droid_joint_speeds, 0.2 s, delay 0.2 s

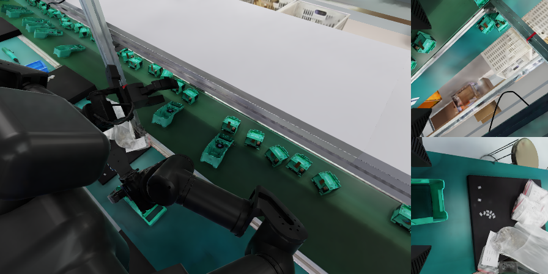R joints -60 -24 89 -132 -90 53 -38, 169 160 77, 3 62 -78, 100 -9 -3, 108. L joints -57 81 -90 -154 100 -50 51, 460 203 288, 93 -17 -33, 16 -61 77, 108. Camera 91 -263 764, 47 41 -78, 66 -76 0

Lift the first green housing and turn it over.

[-0.01, 0.00, 0.00, 0.01, -0.01, -0.01, -0.01, 0.00, 0.00, 0.00, 0.00, 0.00, 0.00, 0.00, 0.00, 0.00]
